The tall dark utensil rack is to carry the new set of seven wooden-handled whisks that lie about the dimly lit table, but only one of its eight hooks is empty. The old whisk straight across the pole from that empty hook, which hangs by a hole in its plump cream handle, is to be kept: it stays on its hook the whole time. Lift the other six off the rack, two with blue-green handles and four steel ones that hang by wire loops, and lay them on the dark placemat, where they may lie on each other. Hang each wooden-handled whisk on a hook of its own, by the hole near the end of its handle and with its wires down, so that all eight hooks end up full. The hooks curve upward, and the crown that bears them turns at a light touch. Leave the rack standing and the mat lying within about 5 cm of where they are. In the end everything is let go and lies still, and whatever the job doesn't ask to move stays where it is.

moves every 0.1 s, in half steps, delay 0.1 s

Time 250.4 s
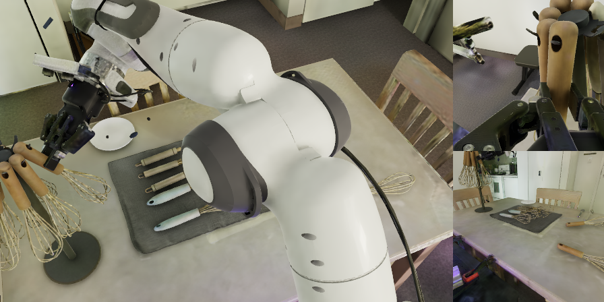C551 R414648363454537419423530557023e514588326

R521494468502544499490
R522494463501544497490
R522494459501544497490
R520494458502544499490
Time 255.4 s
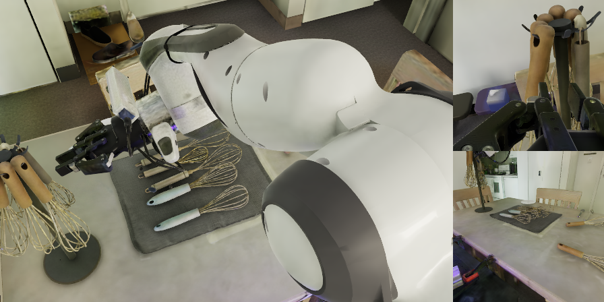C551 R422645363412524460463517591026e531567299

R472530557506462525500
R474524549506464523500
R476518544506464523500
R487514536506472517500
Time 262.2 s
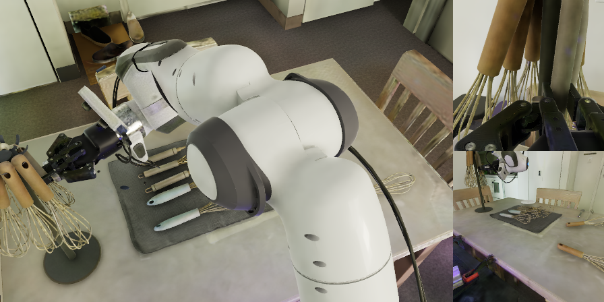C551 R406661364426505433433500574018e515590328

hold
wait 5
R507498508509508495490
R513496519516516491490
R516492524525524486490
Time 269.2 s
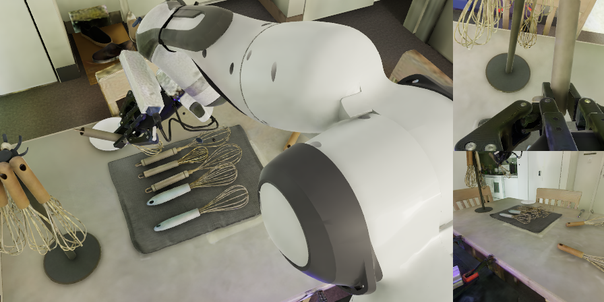C551 R444660387431570481460485590018e533566298

R535562510506506475490
R536566507506506475490
R540572506508506472490
R549584507510506465490
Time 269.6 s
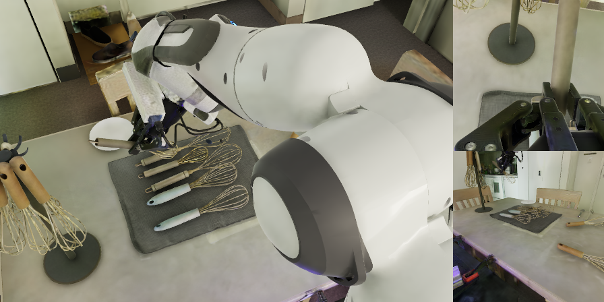C551 R449669390441579484460488591018e531567300

R536566501508504474490
R536568501508504472490
R539570504508504472490
R549582509510506465490
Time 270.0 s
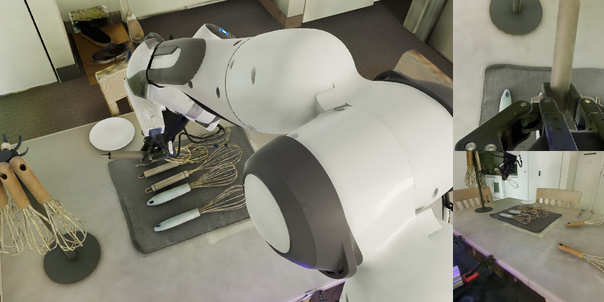C551 R455680391452587488459491591018e529568302

R537564505506506475490
R539568504508506474490
R542570507510504472490
R551580509510504467490
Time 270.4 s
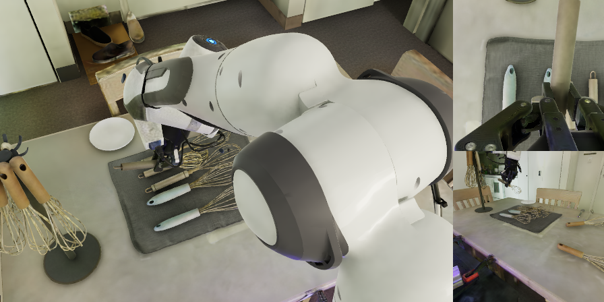C551 R460690393465593491460494591018e527569305

R539562504508504474490
R537568505508504474490
R538572507510504472490
R542584507510506467490
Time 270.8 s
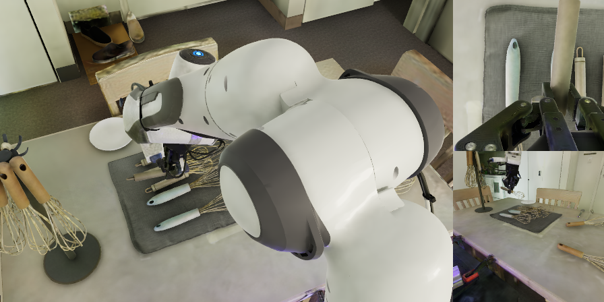C551 R466700395478597494460496592018e523572308

R533566504508504474490
R528570501508504474490
R527574504510504472490
R530584507510504467490
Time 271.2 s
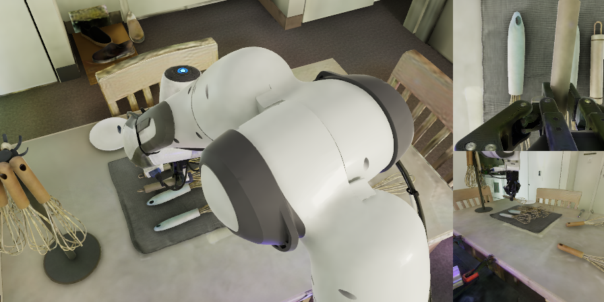C551 R470711395492600497462499592018e518575312

R520566508509502476490
R511566509509502482490
R508558512508502487490
R508556512507502489490
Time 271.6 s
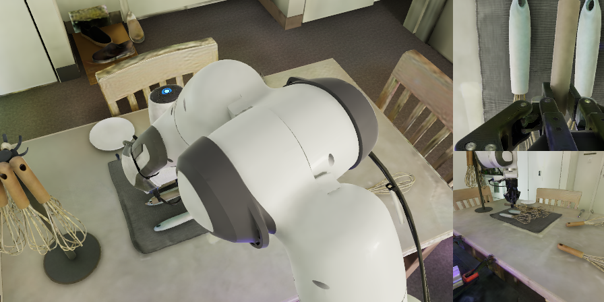C551 R472722395503600500463501593018e513580315

R508550510505500490490
R506542511506500492490
R505534509506500494490
R505526509506500494490
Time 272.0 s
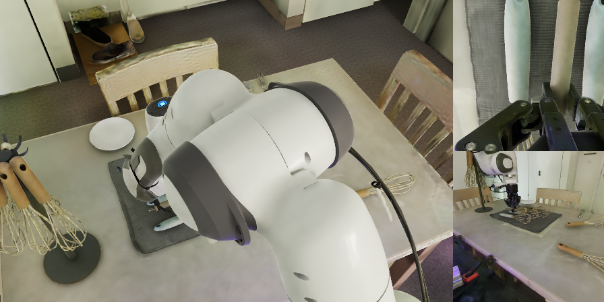C551 R473729395506600500464502593018e509584318

R504516507505500496490
R502512508505498496490
R502512508
R504514505
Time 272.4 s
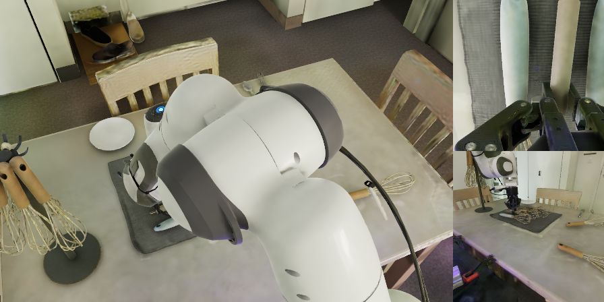C551 R473732395507600501464502593018e507586319

R504518505
R504514505
R502508506
R501502504
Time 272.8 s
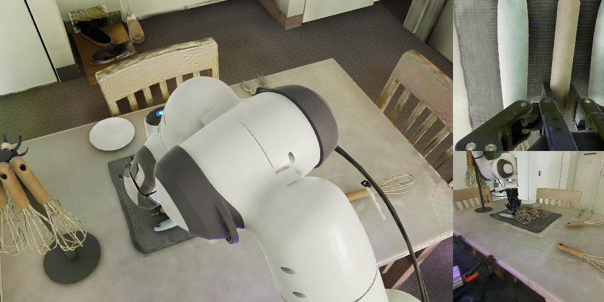C551 R473734396508600501464502593018e506587320

hold
hold
hold
hold
hold
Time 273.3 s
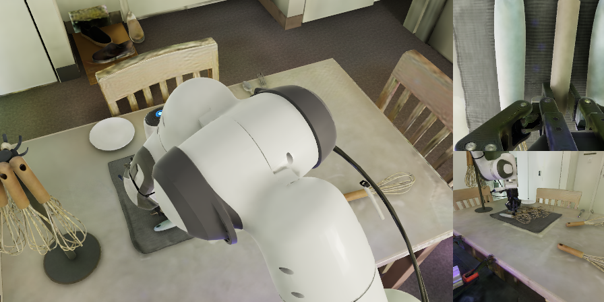C551 R473734396508600502463501593018e506587319

R504500499
R505500496
R505502496
R505500496
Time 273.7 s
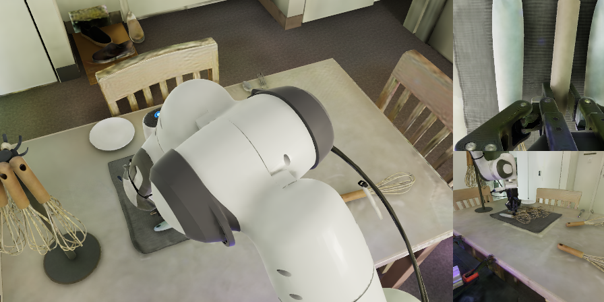C551 R473734397508600503463500593018e505587319

R505500496
R503500497
R503500497
R503500497
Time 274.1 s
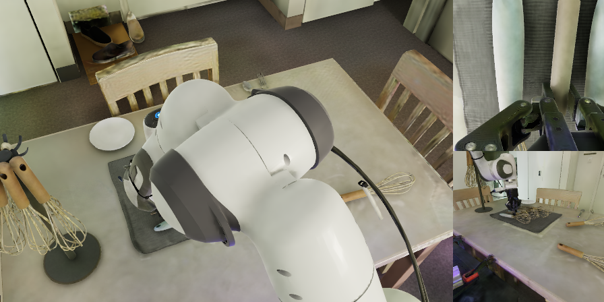C551 R473734397508600503463500593018e505587319

R503500497
R503500497
R501500497
hold
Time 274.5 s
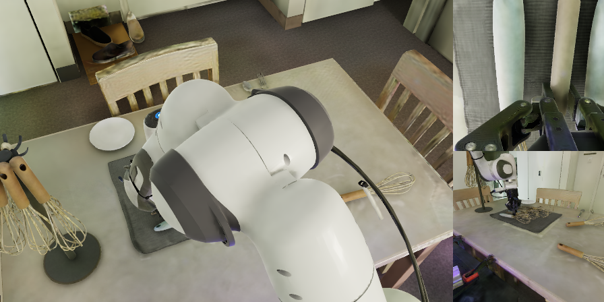C551 R474734396509600503463500593018e505587319

hold
hold
hold
R499498498500500500514
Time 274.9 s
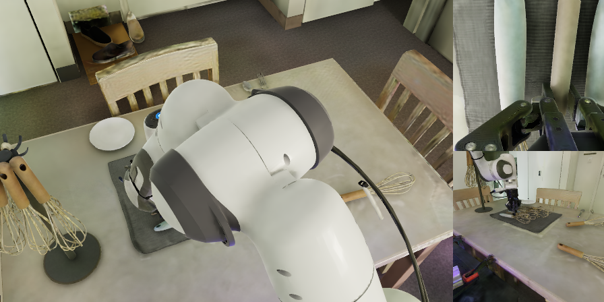C551 R474734396509600503463500593018e505587319

R499498498500500500510
R499498498500500500510
R496496501
R495494504
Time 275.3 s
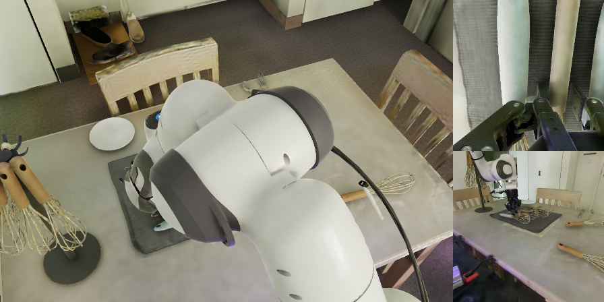C551 R474735396509600503463501593028e505587319

R495494504
R495494504
R495494504
R495496504
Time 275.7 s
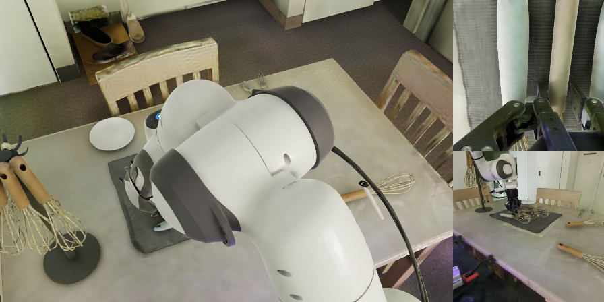C551 R474734396509600503463501593028e505587319

R496498501
hold
R500454500
R503406501
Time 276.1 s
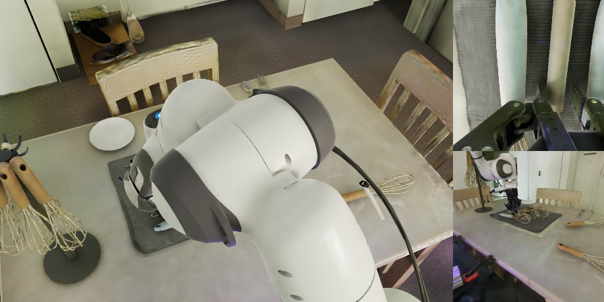C551 R473733396508600503463500593028e507585318

R527368500
R553348493496504499500
R582378486494504500512
R601416480494504500512
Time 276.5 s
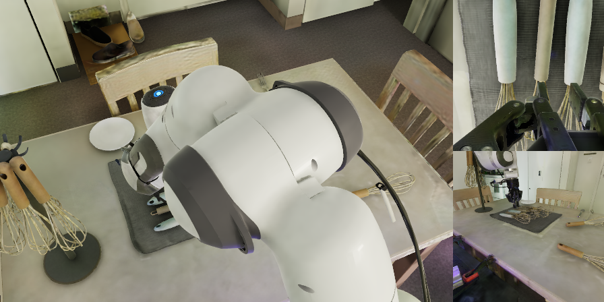C551 R477714400508600505465498594031e512579313

R608452477494502500509
R587478476494498500500
R586492480494498500500
R587500484494496502500
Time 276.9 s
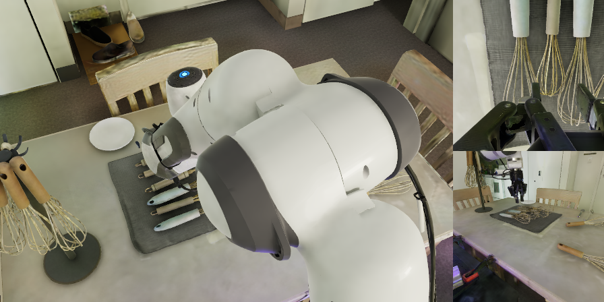C551 R490708399508600504468499595040e521573308

R597502489
R582502492
R582502494499498503500
R582502494
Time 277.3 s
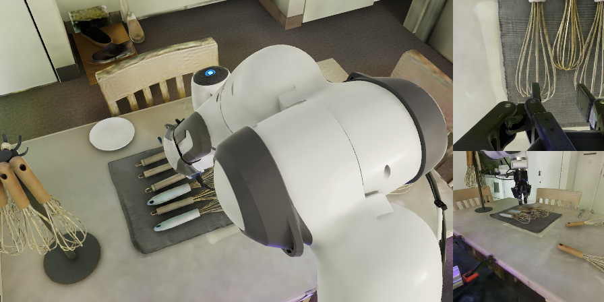C551 R503709398508600502469501595040e525571308

R591504495
R577504496
R581502497499496504500
R583502498
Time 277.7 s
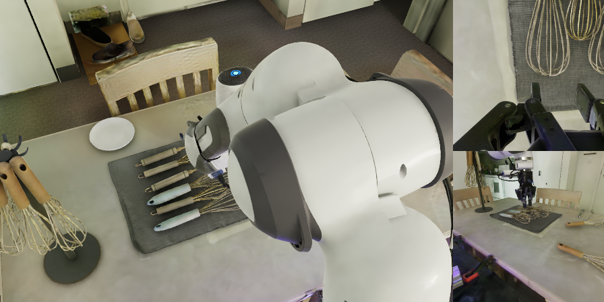C551 R514709399508600501470501595040e528570308

R594504499499498504500
R575502499
R577504496
R577504496500498506500
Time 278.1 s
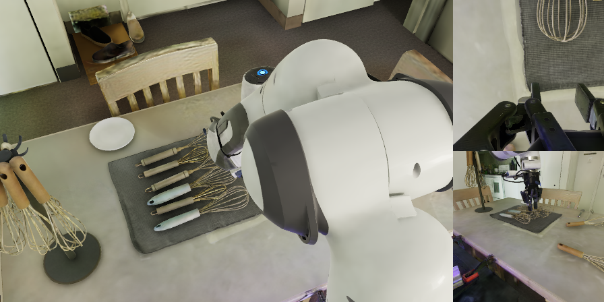C551 R527710399509600501471502596040e532570308

R587506497500498506500
R571504498500498506500
R575504499502498506500
R576504500502498506500
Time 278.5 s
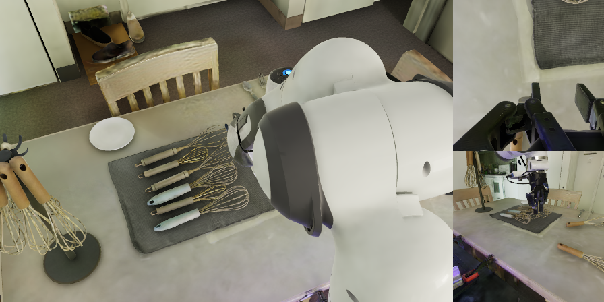C551 R539711399508600501472502596040e535570309

R586506499500500506500
R571506500500498506500
R576506500500498506500
R578508502
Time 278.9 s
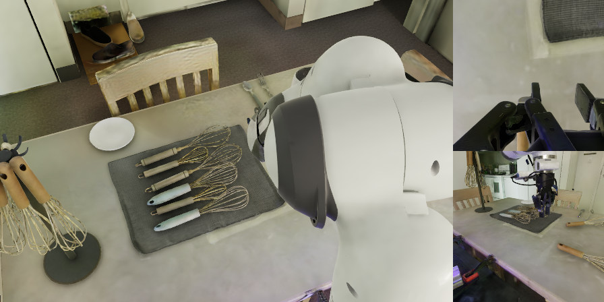C551 R551711399507600500473502596040e537569309

R590510504502500506500
R575510505
R580514507
R583516511
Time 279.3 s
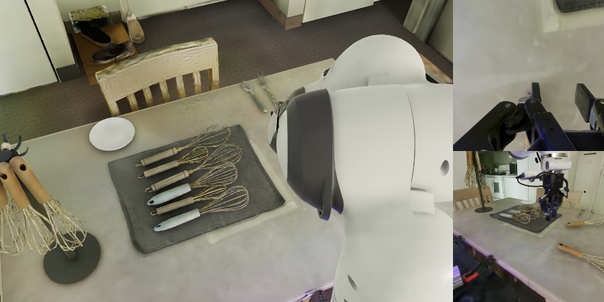C551 R562710399505600501475501597040e540570310

R590518513501498502500
R578516514
R573516516
R563514517498498501500
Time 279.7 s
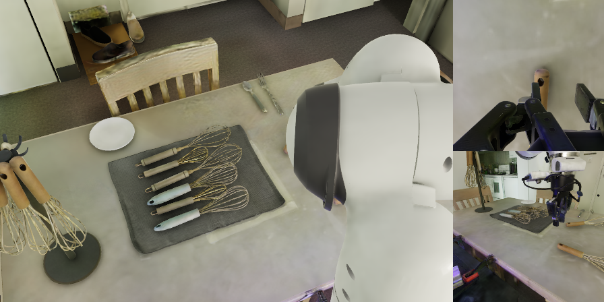C551 R574711399505600501475500597040e543570312

R556514515
R551514515
R544514511
R537514509499498503500
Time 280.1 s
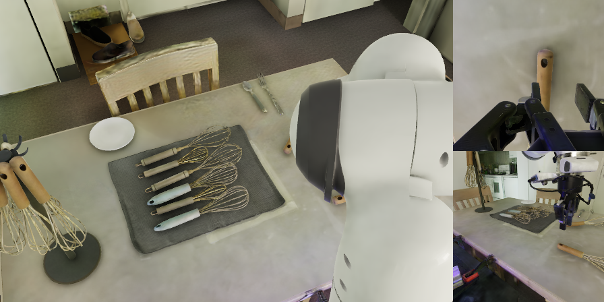C551 R580711400505600501476500597040e544571314

R530512509
R528512508
R528512508
R528512508
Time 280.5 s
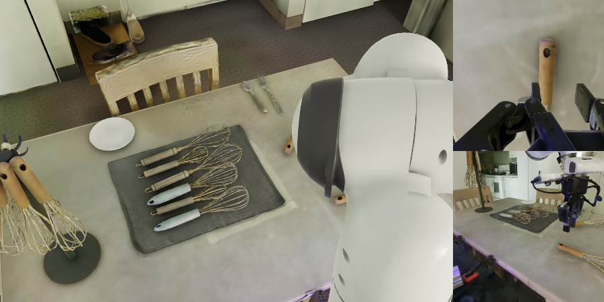C551 R584712400505600502476500597040e544572315

R524512509
R518510509
R511510509
R509510508
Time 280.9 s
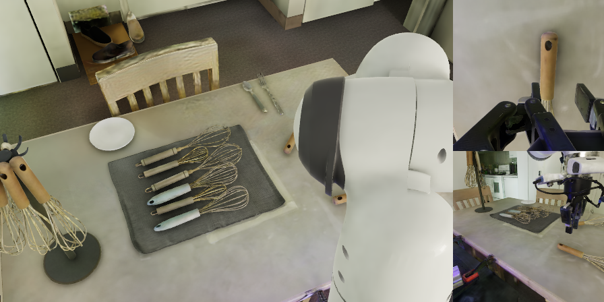C551 R586712400505600502476500597040e545573316

R508510506
R508510506
R508510504
R505508503
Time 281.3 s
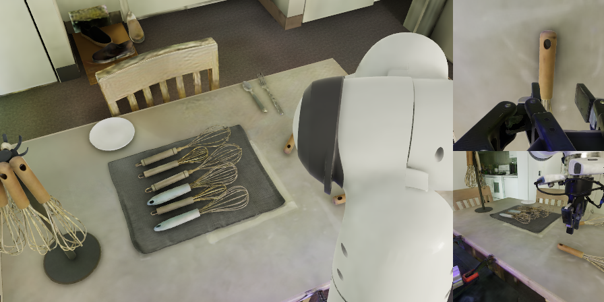C551 R587713401505600502476500597040e545573317

R501504502
hold
R496498499
R496498499
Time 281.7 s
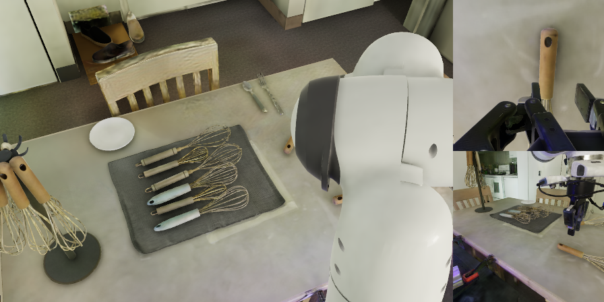C551 R587713401504600501475501597040e545574319

R497498497
R497498497
R497498497
R497498497
R497498497
R497498497
R506526498501502497500
R515556501502502493500
R518564503502502493500
R523576505503500491500
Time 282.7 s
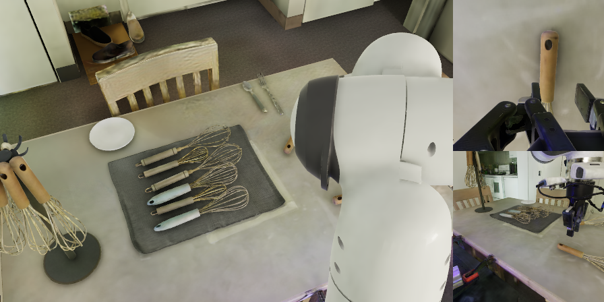C551 R587717401504600500476501597040e544576321

R523576507503500491500
R522570510503498491500
R521560512504498492500
R520546517504498492500
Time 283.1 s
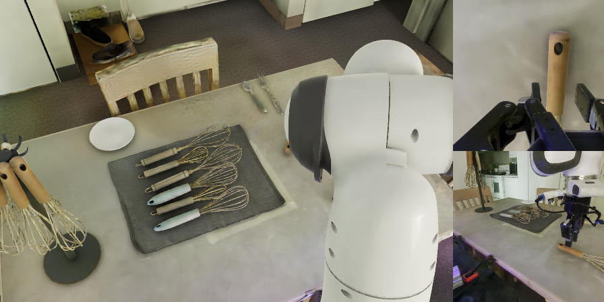C551 R588727399506600500476502597040e544580326

R518536517504500494500
R518530517504500494500
R516528518504498494500
R516528516504498494500
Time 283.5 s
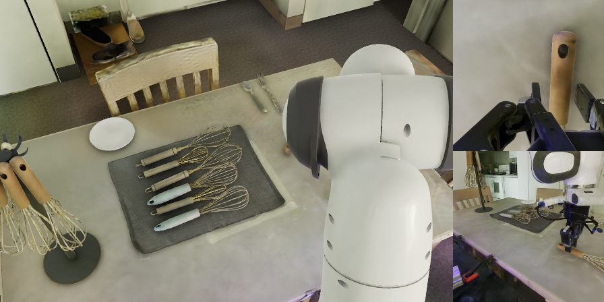C551 R589731400506600500476502597040e544583330

R516530516504498494500
R515530514504498494500
R515526514504498494500
R515518514504498494500
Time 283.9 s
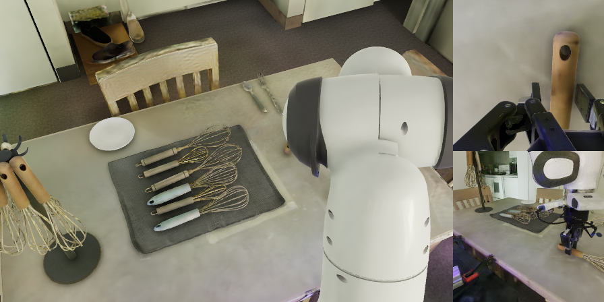C551 R589734400507600500476502597040e545584331

R513512515504500494500
R513508515504500494500
R511508515504500494500
R511508513504500494500
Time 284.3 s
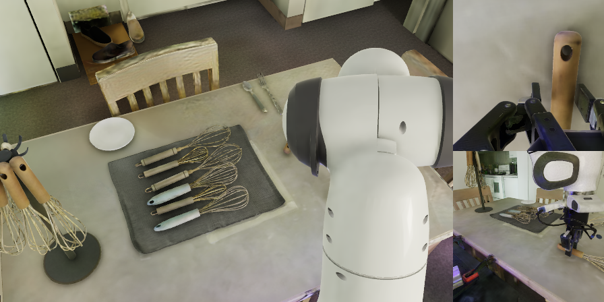C551 R590734400507600500476502597040e545585332

R509508510
R506508506
R503504503
hold
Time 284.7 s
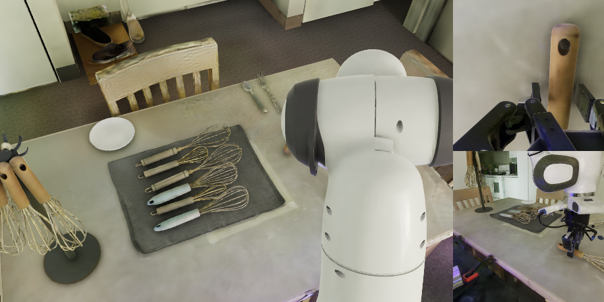C551 R591735401509600501476501597040e545586333

hold
hold
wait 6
R499498498500500500460
R499498498500500500460
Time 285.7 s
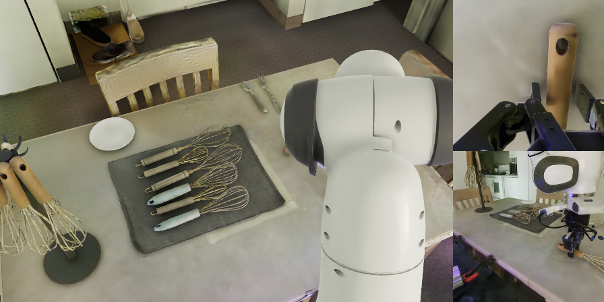C551 R591735402509600502476501597037e544586333

R499498498500500500463
R499498498500500500472
R499498498500500500476
R499498498500500500476
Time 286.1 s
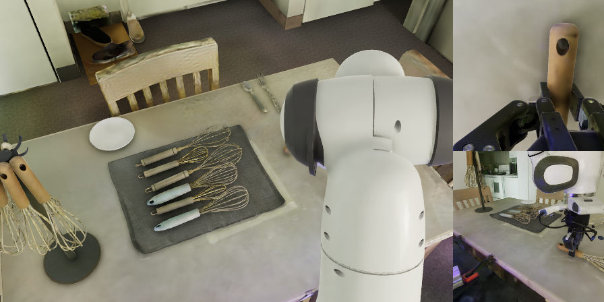C551 R591735402509600502476501597023e544585332

R499498498500500500476
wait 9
R497452499
R495406497
R475368494496498508490
R451348485493498517490
R426348474488498523490
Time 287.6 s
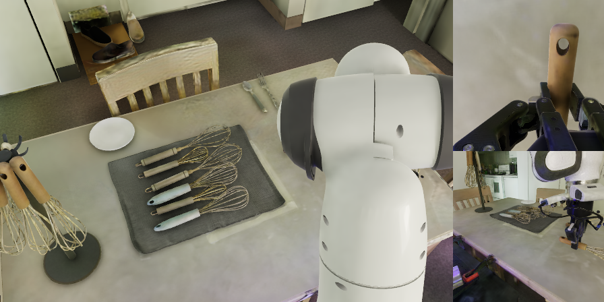C551 R589722403508600502475500597023e543579325

R413356465487496525490
R398372460487496523490
R390384458487496523490
R383394458486496521490
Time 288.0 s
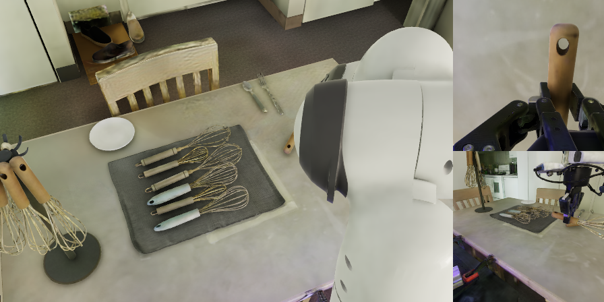C551 R574702400494600498473501596023e545569309

R381398459486496521490
R384400460485496520490
R384400462485496520490
R385400464485496518490
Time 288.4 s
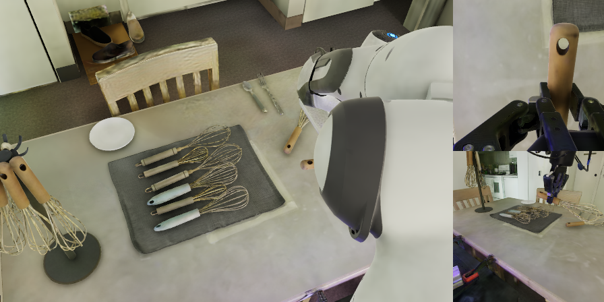C551 R555688395482598492470503595023e547565298

R384398466485496518490
R383396471485498520490
R381394476485498520490
R381394478485498520490
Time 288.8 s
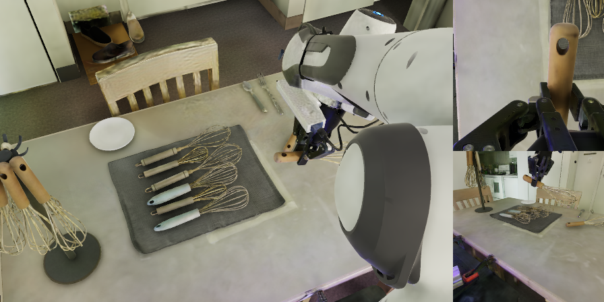C551 R537674389471595485466505594023e549563289

R382394480485498520490
R382396482485498520490
R382396482483498520490
R394410484484500516490
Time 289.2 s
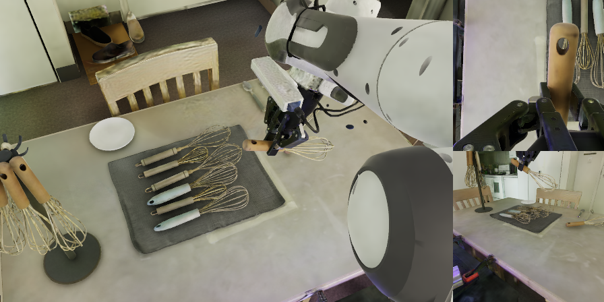C551 R518660385461589479463506593023e550562285

R405422487485500513490
R415434490487500511490
R439450495489500506490
R437456495489500506490
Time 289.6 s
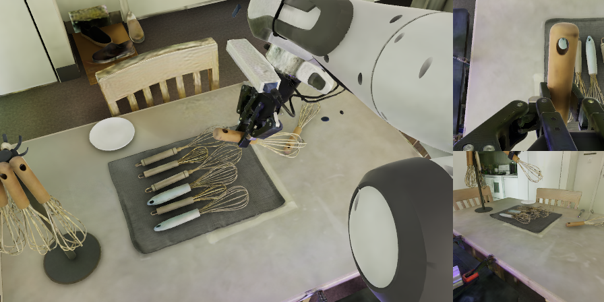C551 R504651382454585474461507592023e550562284

R430458493488500508490
R419454491489500510490
R436462496489500506490
R433468495489500506490
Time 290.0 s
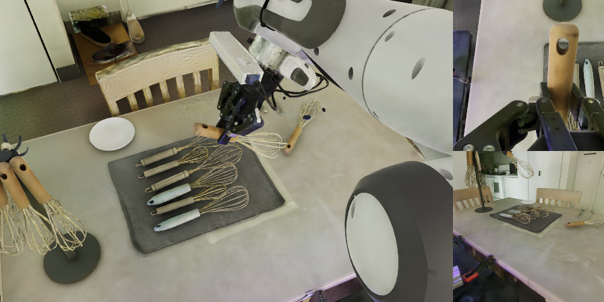C551 R494646379449581471460508591023e549562284

R427470495487498506490
R413472493486498509490
R430478498489498504490
R426484499489498504490
